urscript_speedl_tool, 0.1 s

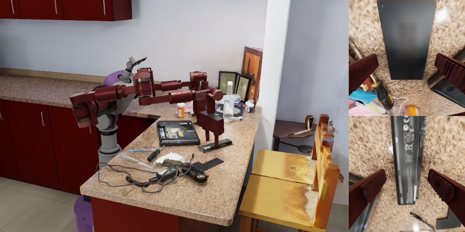R 210 738 1610, 7 100 4, 52 0 -85, 70. L 195 745 1961, 1 100 0, -76 1 -65, 92. Camera 778, 0 34 94, 100 0 0

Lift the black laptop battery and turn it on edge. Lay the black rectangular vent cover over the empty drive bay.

speedl(in_tool([-0.009, -0.002, 0.050, 0.00, 0.00, 0.00]), a=5) # right
rq_move(61) # right
speedl(in_tool([0.002, 0.002, 0.039, 0.00, 0.00, 0.00]), a=5) # left
rq_move(0) # left
